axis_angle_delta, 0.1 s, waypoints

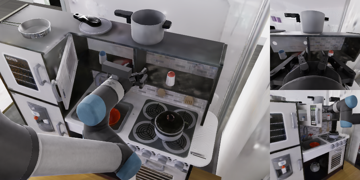R 689 -127 303, 97 -10 -20, -10 -99 1, 60. Camera 66 -355 850, 67 25 -70, 35 -94 0

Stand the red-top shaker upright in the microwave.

position: 1.2 -10.4 -5.0; rotation: 0.13 0.41 -0.90 11.5; gripper: 6.0
